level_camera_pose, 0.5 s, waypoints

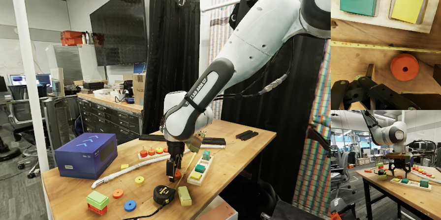R 31 428 579, 1 100 1, -35 1 -94, 82. Camera 432, -1 25 97, 100 3 0
R508607395501600501465501406082

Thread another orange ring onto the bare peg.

R508605394500600500462500408082
